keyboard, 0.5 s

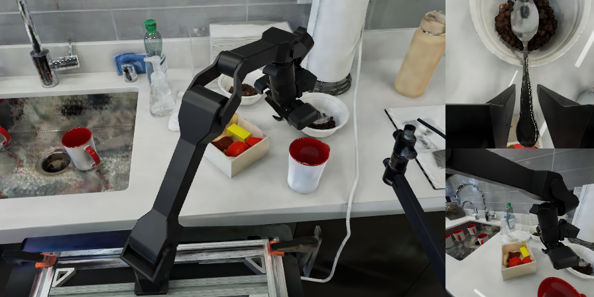R 167 645 738, 22 97 13, 51 1 -86, 27. Camera 719, 0 71 70, 100 0 0

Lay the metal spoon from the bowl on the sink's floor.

> a1 x25
